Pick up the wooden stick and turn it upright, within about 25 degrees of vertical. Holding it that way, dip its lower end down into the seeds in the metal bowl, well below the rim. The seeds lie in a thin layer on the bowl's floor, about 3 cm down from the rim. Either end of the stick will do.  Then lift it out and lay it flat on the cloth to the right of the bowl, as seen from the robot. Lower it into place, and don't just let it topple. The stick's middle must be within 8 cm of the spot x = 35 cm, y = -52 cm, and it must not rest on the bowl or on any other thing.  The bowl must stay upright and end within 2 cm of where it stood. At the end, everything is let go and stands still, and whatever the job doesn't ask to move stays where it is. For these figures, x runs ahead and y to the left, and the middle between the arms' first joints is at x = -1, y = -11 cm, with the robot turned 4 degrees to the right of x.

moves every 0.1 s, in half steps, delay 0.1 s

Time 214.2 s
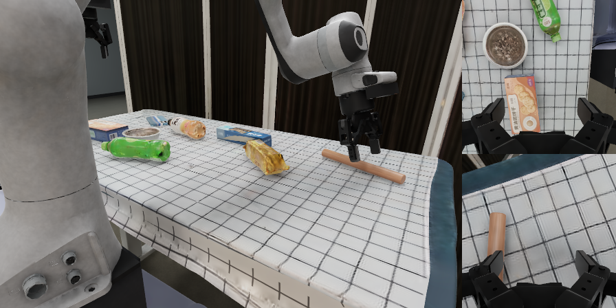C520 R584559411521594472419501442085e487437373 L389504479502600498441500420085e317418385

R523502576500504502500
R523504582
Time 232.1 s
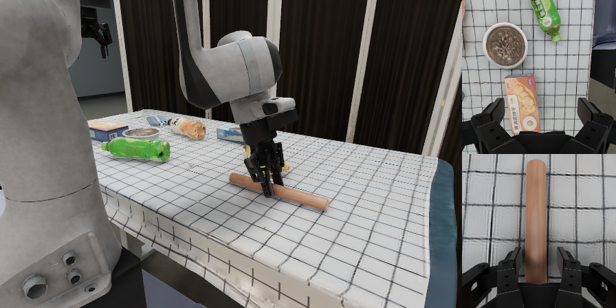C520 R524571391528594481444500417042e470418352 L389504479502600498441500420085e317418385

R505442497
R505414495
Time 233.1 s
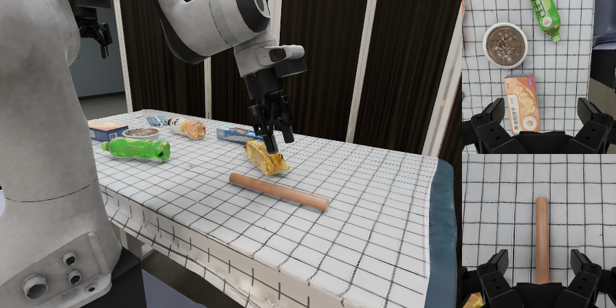C520 R526545391529594482443502418085e442411345 L389504479502600498441500420085e317418385

R483486494
R485488494
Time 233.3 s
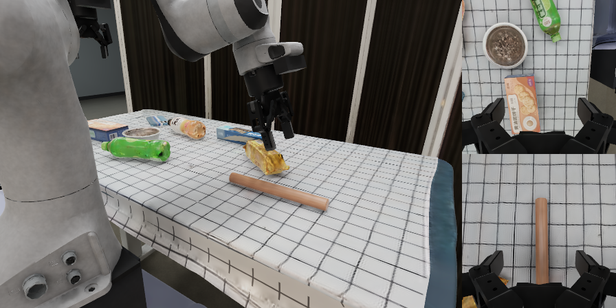C520 R526545391529594482443502418085e442410345 L389504479502600498441500420085e317418385

R487486495
R487486495
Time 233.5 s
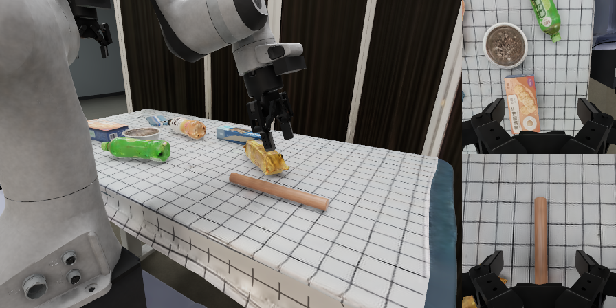C520 R526545391528594482444501417085e442410345 L389504479502600498441500420085e317418385

R489486495
R491486496
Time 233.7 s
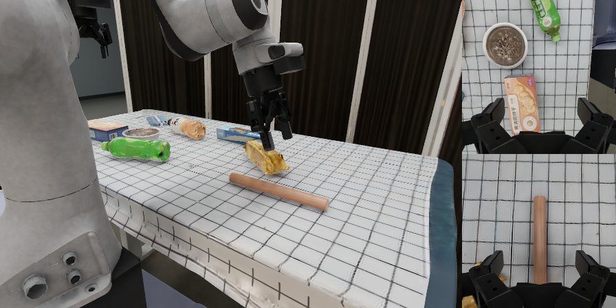C520 R525545391527594482444500417085e441410345 L389504479502600498441500420085e317418385

R495490497
R497494497
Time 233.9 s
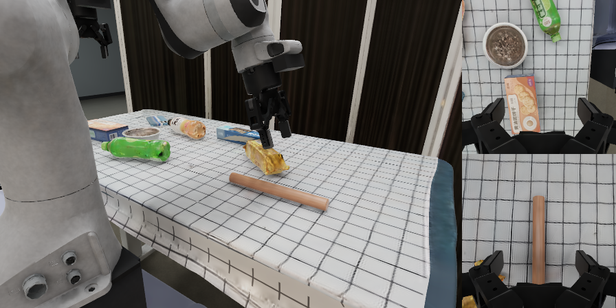C520 R524543391528594481444500417085e439410344 L389504479502600498441500420085e317418385

hold
hold
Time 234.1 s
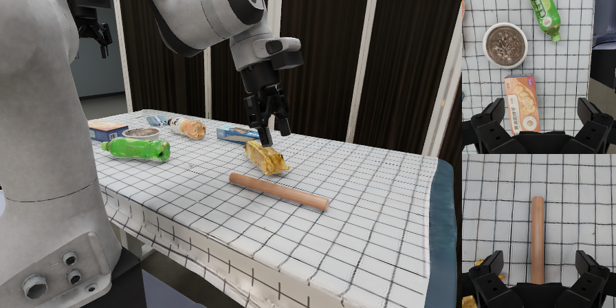C520 R524543391528594481444500417085e438410344 L389504479502600498441500420085e317418385

R502504500
R504504501
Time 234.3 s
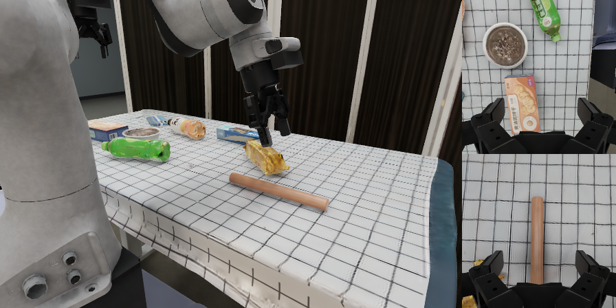C520 R524543390528594481444500417085e438410344 L389504479502600498441500420085e317418385

R503504503
R501504502
R501504502
R501504502
R501504502
R501504502
R501504502
R501504502
R501504502
R503504503
R503502503
R503502503
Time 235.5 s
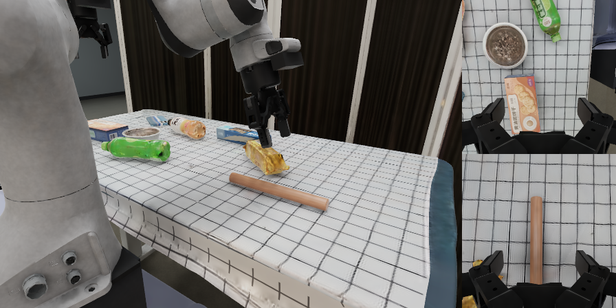C520 R524544390527594481444500417085e438410344 L389504479502600498441500420085e317418385

R505500505
R505498505
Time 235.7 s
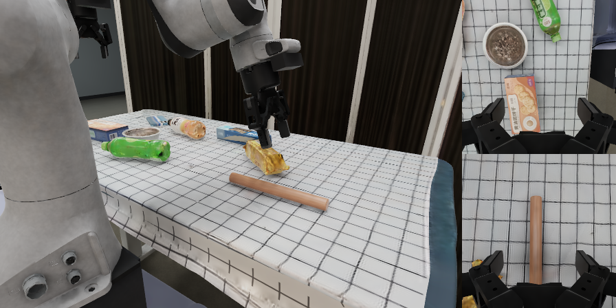C520 R524544390527594481444500417085e439410344 L389504479502600498441500420085e317418385

R505498503
hold
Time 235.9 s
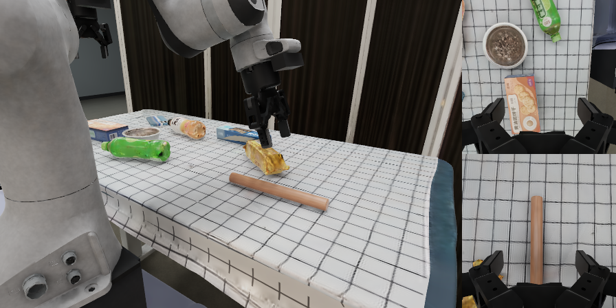C520 R524543390527594481444500417085e439410344 L389504479502600498441500420085e317418385

hold
hold
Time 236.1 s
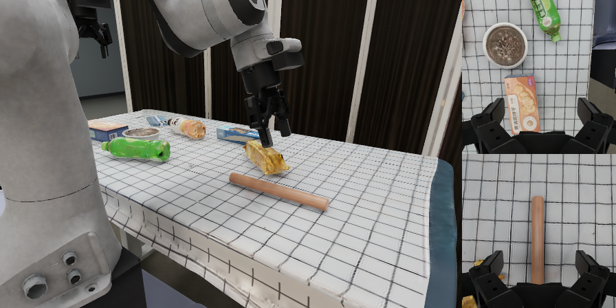C520 R524543391528594481444500417085e439410344 L389504479502600498441500420085e317418385

hold
hold
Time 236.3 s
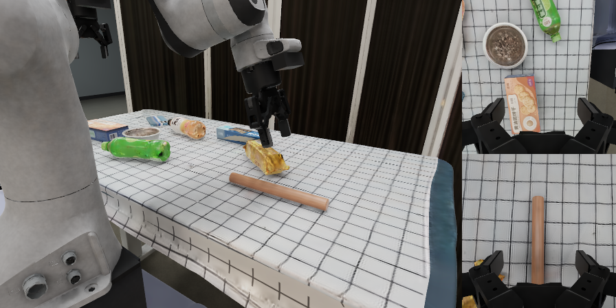C520 R524543391527594482444500417085e439410344 L389504479502600498441500420085e317418385

hold
hold
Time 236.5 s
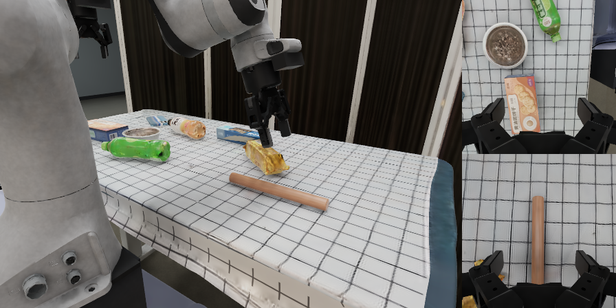C520 R524543391527594482444500417085e439410344 L389504479502600498441500420085e317418385

hold
hold
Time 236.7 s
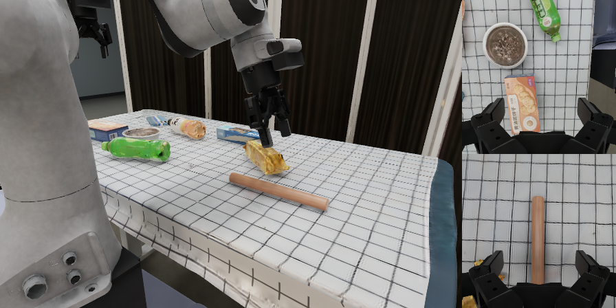C520 R524543391527594482444500417085e439410344 L389504479502600498441500420085e317418385

hold
hold
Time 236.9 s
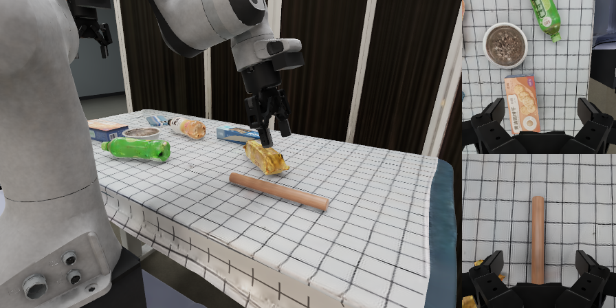C520 R524543391527594482444500417085e439410344 L389504479502600498441500420085e317418385

hold
hold
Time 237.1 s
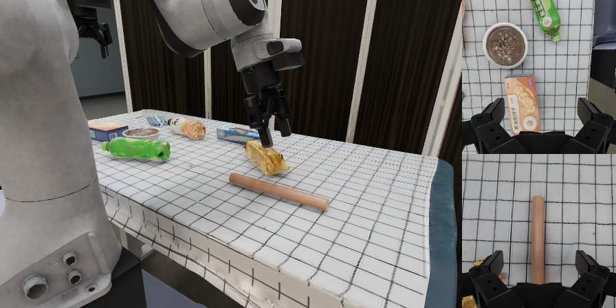C520 R524543391527594482444500417085e439410344 L389504479502600498441500420085e317418385

hold
hold
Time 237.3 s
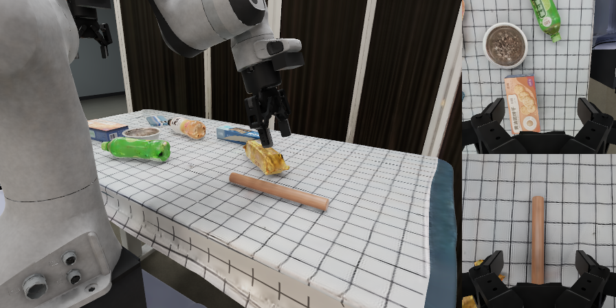C520 R524543391527594482444500417085e439410344 L389504479502600498441500420085e317418385

done
